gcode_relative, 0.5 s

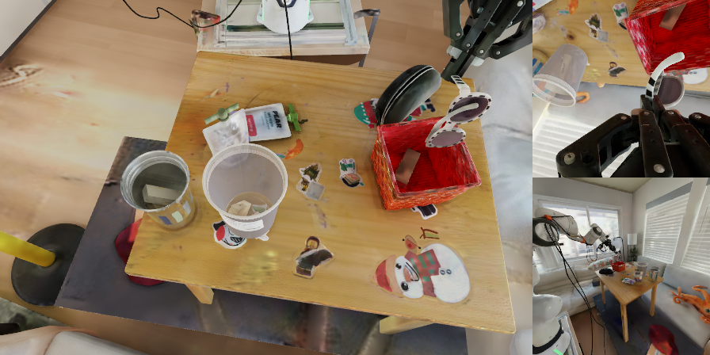R 669 176 228, 47 -38 -80, 32 92 -24, 7. Camera 989 -67 557, -46 0 -89, 1 100 -1

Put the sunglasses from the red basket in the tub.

G91 G1 X-0.1 Y0.5 Z0.2 A0.0 B0.0 C0.0 S0.4
